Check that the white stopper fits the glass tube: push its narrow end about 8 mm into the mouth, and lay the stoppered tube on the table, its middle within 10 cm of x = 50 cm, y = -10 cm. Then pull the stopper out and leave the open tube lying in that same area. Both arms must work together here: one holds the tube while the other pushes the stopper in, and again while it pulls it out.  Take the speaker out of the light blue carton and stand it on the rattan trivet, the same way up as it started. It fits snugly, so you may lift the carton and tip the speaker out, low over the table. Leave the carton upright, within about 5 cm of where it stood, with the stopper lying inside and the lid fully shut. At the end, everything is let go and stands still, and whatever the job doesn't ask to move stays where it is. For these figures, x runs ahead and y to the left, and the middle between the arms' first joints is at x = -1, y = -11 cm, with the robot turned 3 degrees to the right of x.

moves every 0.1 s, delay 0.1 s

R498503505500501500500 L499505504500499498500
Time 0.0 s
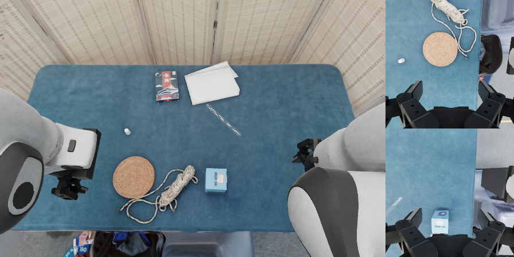C567 R561636274499600500496500400085e557553157 L436638281501600500496500400085e432552163

R497507510500503500500 L499509507501498496500
R493514520500505500495 L498519515502496492494
R490518526500507500495 L498524519502495490494
R489519530500508500494 L496528522502494489493
R489519530500508500500 L497527523502494489500
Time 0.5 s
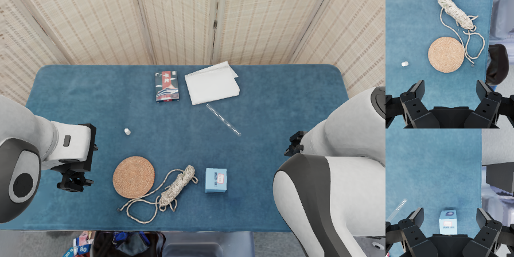C567 R557643284500600500487500401079e557549168 L434647288514599504505503400078e430549171

R490518530500507500495 L498526522503494489495
R490519529500507500500 L499526522503495489500
R490519529500508500495 L498526522503495489495
R490519529500508500500 L498526523502494488500
R490519530500508500500 L497526523502494488495
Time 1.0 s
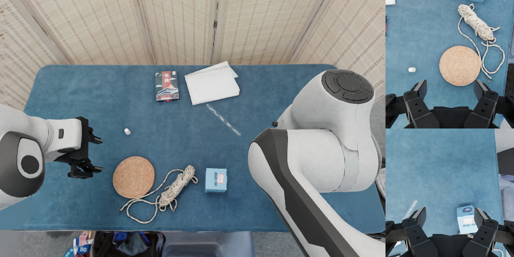C567 R552652297499600500474500403073e556545185 L432659298530595511516506401071e427546186

R490519530500508500500 L498526523503494489500
R490519530500508500495 L498526523503494489495
R490519529500508500495 L498526523503494489500
R491519529500507499494 L496525525503495489495
R491519529499507499500 L497526524503495489500
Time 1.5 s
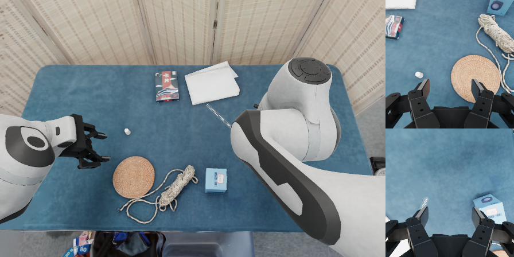C567 R546663312499600500459500409066e556546207 L430674310548585520529506405063e427546210

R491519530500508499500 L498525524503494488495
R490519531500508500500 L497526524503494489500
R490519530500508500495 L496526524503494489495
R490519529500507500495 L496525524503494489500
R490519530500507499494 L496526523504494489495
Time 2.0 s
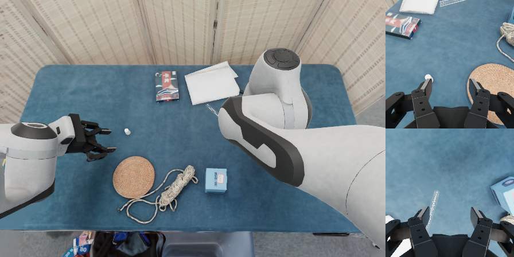C567 R541672326499600500448499415061e555551223 L429686320560575529540504408056e430552231

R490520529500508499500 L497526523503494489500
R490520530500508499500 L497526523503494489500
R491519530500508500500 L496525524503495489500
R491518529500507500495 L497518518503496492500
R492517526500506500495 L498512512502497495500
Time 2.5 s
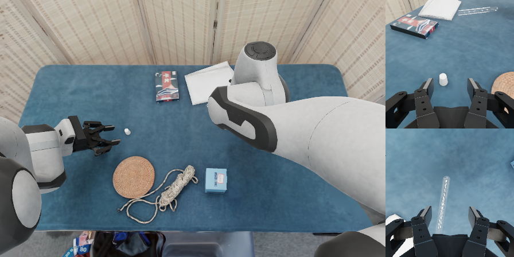C567 R535682340499600500436500423056e554559239 L426699330569560540550500413052e428564250

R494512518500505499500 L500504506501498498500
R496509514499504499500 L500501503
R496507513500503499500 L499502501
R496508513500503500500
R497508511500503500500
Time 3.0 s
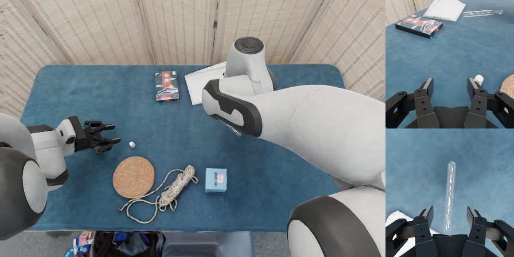C567 R531688348500600500431500428052e552566247 L426701332570558542551500414052e427567254

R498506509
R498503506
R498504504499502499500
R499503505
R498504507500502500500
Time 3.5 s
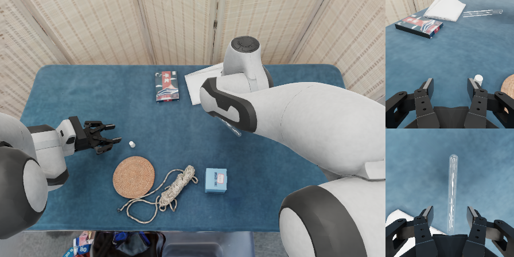C567 R530690352500600500428500430052e551569250 L426701332570558542551500414052e427567254

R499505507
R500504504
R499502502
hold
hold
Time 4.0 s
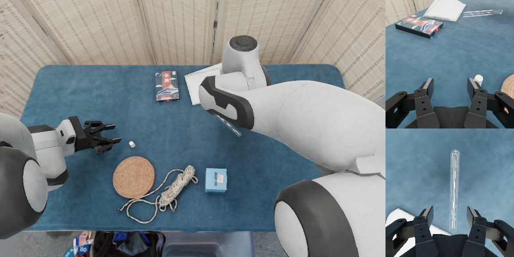C567 R530692354500600500427500431052e551571252 L426701332570558542551500414052e427567254

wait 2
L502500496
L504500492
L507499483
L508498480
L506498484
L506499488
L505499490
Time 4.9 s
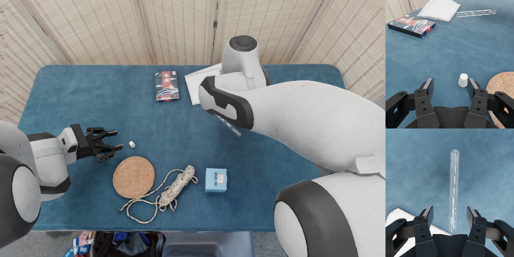C567 R530692354500600500427500432052e551571252 L429701325570557542551500414052e427564251

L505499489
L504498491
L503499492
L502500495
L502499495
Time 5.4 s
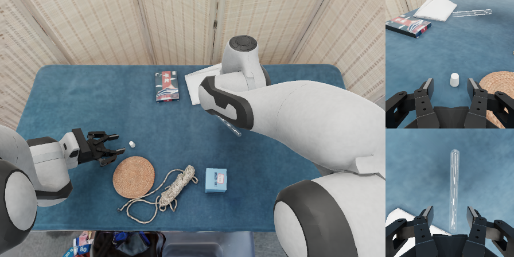C567 R530692354500600500427500432052e551571252 L431701321570557542551500414052e427563249

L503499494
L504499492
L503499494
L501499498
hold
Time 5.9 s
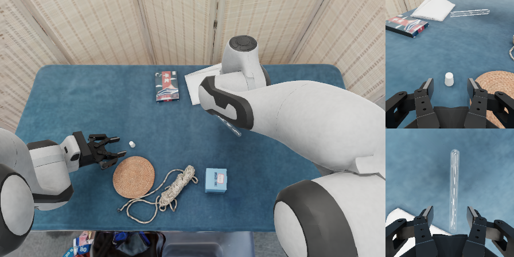C567 R530692354500600500427500432052e551571252 L432701319570557542551500414052e427562248

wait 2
R501505499 L503503501499500500492
R501509498 L506506503499500500492
R501519495500501500493 L510512507500500500494
R501524492500501499493 L511516510
R501527491500501499494 L511516509
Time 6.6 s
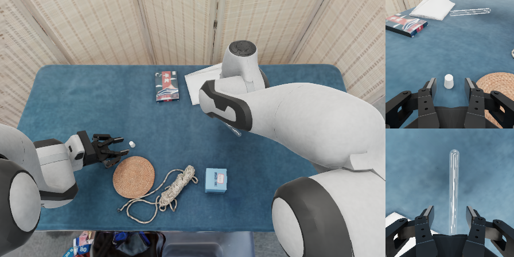C567 R530697352500600499427499432047e551572254 L435704321570557542551500414044e428564250

R501525493 L510513507
R502522496 L507508505
R502521498 L505506504
R501515499 L502503502
R500510500 L501502501
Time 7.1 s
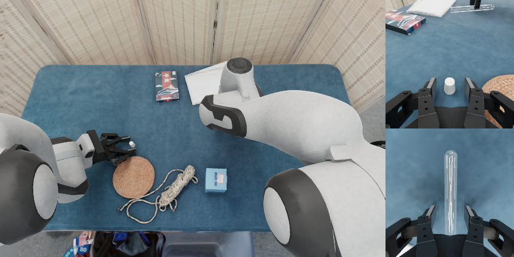C567 R531709350500600499426500433044e550576257 L439709323570557542551500414044e430567254

R500503501500500500460 L500501500499500500460
R500501501500500500460 L500501500499500500460
R500500500500500500460 L500501500500500500460
R500499500500500500469 L500500500500500500468
R500499500500500500478 L499500500500500500477
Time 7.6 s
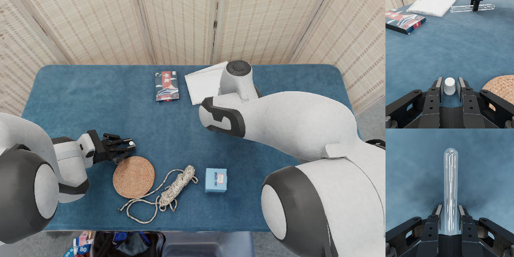C567 R530711350500600500426500433019e550578258 L439709324570557542552499414017e430567254

R500499499500500500481 L500500500500500500484
R500500499500500500481 L500500500500500500483
R500500499500500500481 L500500500500500500483
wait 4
R500492500 L500491500
R500485500 L500483500
R500479500 L499476499
R500481499 L500476498
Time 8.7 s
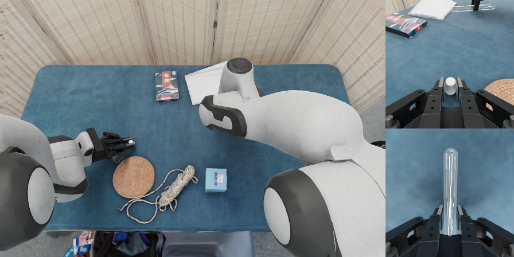C567 R530707350500600500426500433019e550576257 L439705324570557542552500414017e430566252

R500491499 L500487498
R500498499 L501496498
R499502499 L500502498
hold
hold
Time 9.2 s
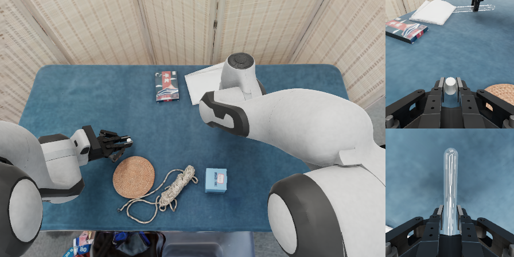C567 R531703350500600500426500433019e550574255 L439700324570558542552499414017e430562248

hold
hold
R501500500500498500490 L502500500499501503490
R501500499 L503500500498502506490
R502500497500495500490 L505499501497503513490
R501500496500493500490 L506499502496504517490
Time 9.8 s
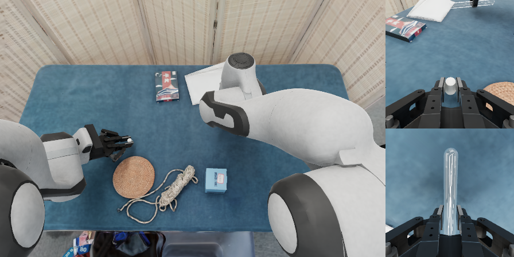C567 R531704350500600499429500430019e550573255 L440701324566565539549502413017e433561246

R502500495500492500490 L507499502495505518490
R502499495500492500490 L507500501494505518490
R502499495500492500490 L503501502495504518490
R502499495500492500490 L505499502495504519490
R502499494500492500490 L507499501495505518490
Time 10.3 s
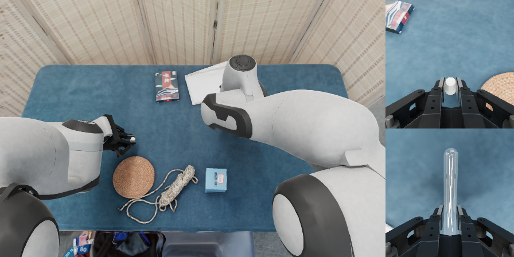C567 R531704348500600499439499421019e552573254 L443701325543586526539508408017e441558242

R502499494501492500490 L506500502495505519490
R502499495501492500490 L504500502495504518490
R501499495500492500490 L504500502495504519490
R502499495500491499490 L504500501495504519490
R502499495500491499490 L504499502495504519490
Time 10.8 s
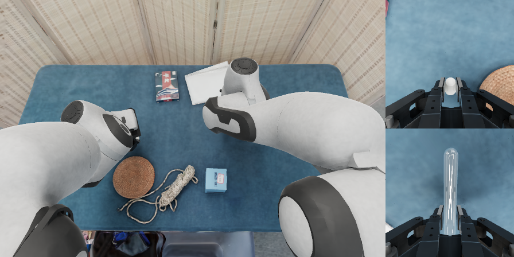C567 R532704346500600500451500413019e553571253 L446701326514598515527511404017e450558239

R502499494500492500490 L503500502495504519490
R502499495500492500490 L503499503495504519490
R503499495500492500490 L504499503495504519490
R501499494500492500490 L504499503495504519490
R501499494500492500490 L504501504495504519490
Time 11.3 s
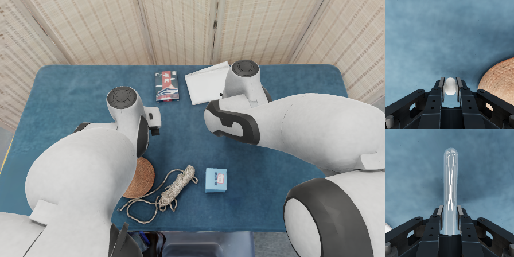C567 R533704344500600500462500407019e554570252 L448700327486599506516508402017e464562237

R502500495500492500490 L504502504496504519490
R502499495500492500490 L506506504496505519490
R502499495500492500490 L507508504496505519490
R502499495500492500490 L506511504496504518490
R502499495500492500490 L506511505496503517490
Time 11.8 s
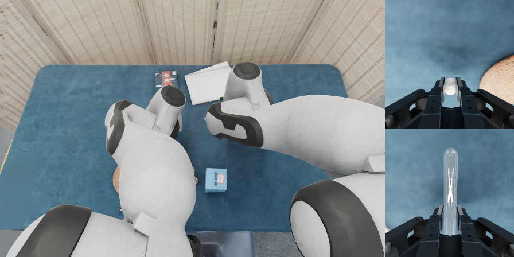C567 R534704341500600499477499403019e555569251 L452704329451587500504502400017e482574237

R502500495500492500490 L504511503497502510490
R502499494501492500490 L502512503499501505490
R501499495501492500490 L499510501
R502499494500492500490 L499508501
R502499495500492500490 L501505501500500500527
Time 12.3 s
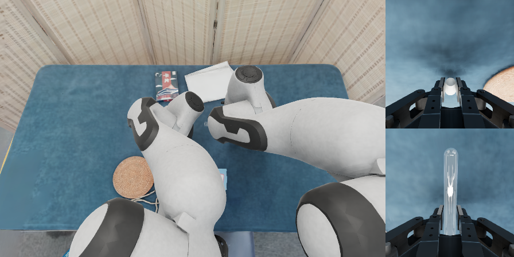C567 R535704339500600500489500401019e556568250 L453708329443582499501499400017e489582238

R502499495500492500490 L501503500500500500527
R496499495500493500490 L500501500500500497527
R490500495500494500490 L501501500500500493519
R477500495500496499490 L501500499500499487511
R470501495 L500499499499499483500
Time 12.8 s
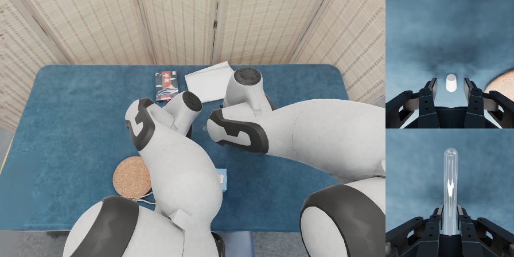C567 R532704337500600500500500400019e556568250 L453709330447585499501500400043e486580239

R464501495 L501499499499500481500
R466502496 L502499499500500481500
R467502497 L503500499500500481500
R466502497 L503500499500501481500
R465501497 L501499500499500481500
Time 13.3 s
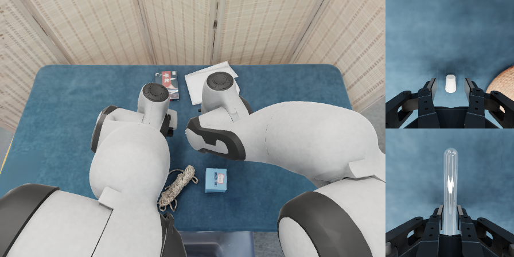C567 R514704334500600500501500400019e550569250 L454707329477597499502499400044e470569243

R466501497 L499499499500500481500
R466502497 L498499499500500481500
R466502497 L496500500500500481500
R468502497 L496500500500500482500
R473501498 L497499501500500485500
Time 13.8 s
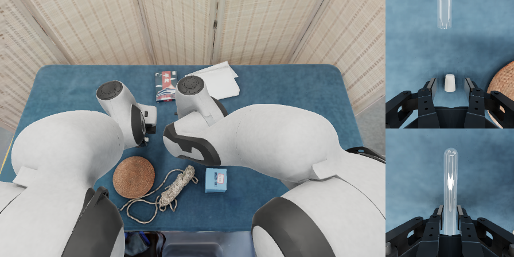C567 R494705332500600500501500400019e542571251 L451707329513599499502499400044e452564247

R480501499 L499499501500500488500
R485503499 L499499501500500488500
R489505499 L498498501501500487500
R490505499 L496498501501500488500
R494502500 L499498501500500493500
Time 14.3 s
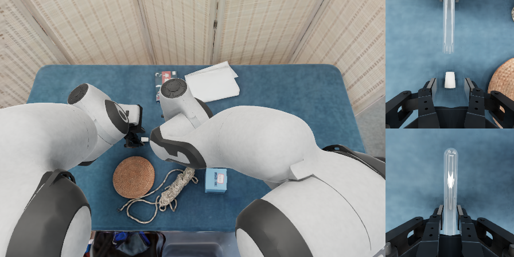C567 R486707330500600499501499400019e538574252 L449706329531595500502499400044e444564249

R498503501 L501499501500500493500
R501506500 L500500501500500492500
R501509500 L496500501500500490500
R499507501 L495500502500500492500
R499505501 L500499503501500492500
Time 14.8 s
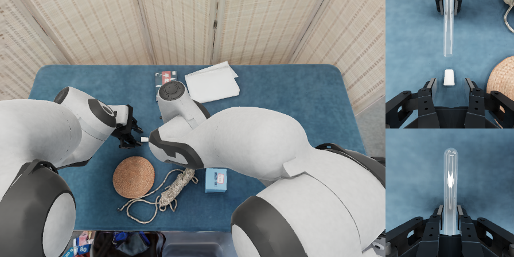C567 R485710330500600499501499400019e537575253 L448706329546589500502499400044e438564251

R500505501 L500500502501500492500
R501504500 L499500501500500495500
L498500501
L502500501
L502500501
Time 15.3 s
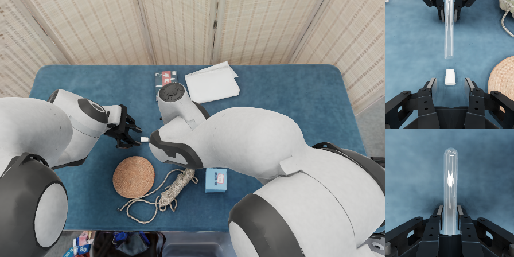C567 R485711330500600499501499400019e537576254 L447705329552586500501499400044e435565252

hold
hold
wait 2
L501502500
L502504500
L503508500
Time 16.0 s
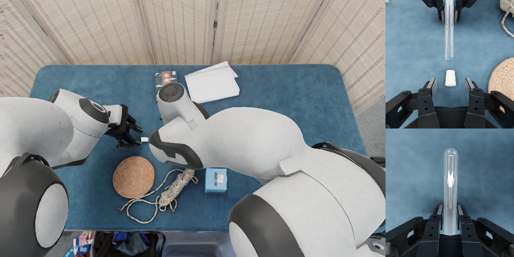C567 R485711330501600500501500400019e537576254 L448706329551586500501499400044e436565252

L504510501
L503508501
L502506501
L501502501501499500460
L501501501501499500460
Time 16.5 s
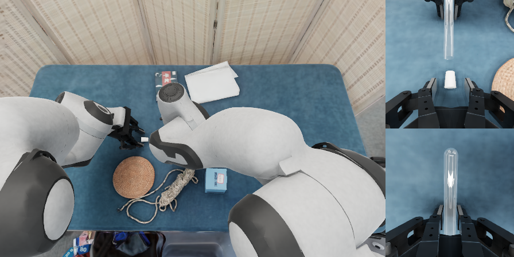C567 R485711330501600500501500400019e537576254 L449710329551586500502499400041e436567254

L501500500501500500460
L501500499501500499468
L500500499500500499476
L500500499500500500482
L500499500500500500482
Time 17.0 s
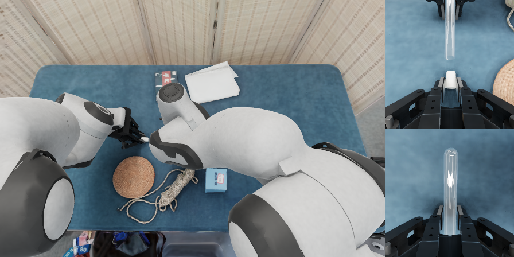C567 R485711330501600500501500400019e537576254 L449710329552586501502500400018e436567254

L500500500500500500482
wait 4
L502499500500500498490
L504499501500500497490
L506499502500500496490
L507500503500501496490
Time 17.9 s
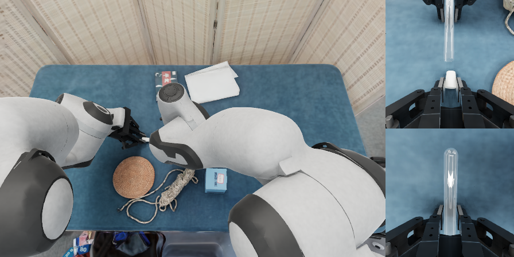C567 R485711330501600500501500400019e537576254 L450709329554584500502499400018e436567254

L508501502501501496490
L506501503
L505501502
L503501501
hold
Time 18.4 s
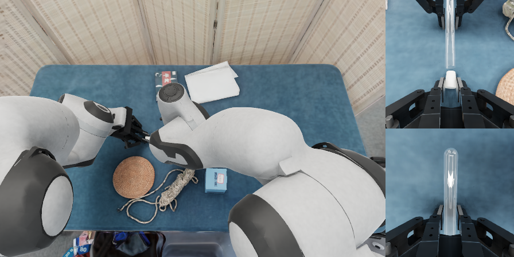C567 R485711330501600500501500400019e537576254 L453709330557582500501500400018e435568255

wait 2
L501501501
L503501501
L506501502
L507501501
L504501501
